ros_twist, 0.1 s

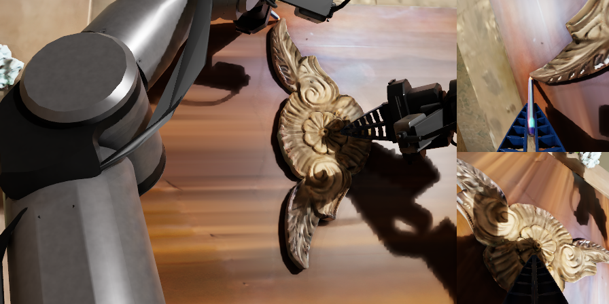R 352 -81 69, 1 71 -70, 86 35 37, 0. L 561 54 77, 27 -33 -90, -89 26 -37, 8. Camera 153 202 719, 24 -13 -96, -3 -99 12

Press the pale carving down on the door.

right_twist: {linear: {x: 0.000, y: -0.005, z: 0.000}, angular: {x: 0.00, y: 0.00, z: 0.00}}
right_gripper: {position: 0.000}
left_twist: {linear: {x: 0.011, y: 0.039, z: 0.029}, angular: {x: -0.02, y: 0.04, z: 0.04}}
left_gripper: {position: 0.000}
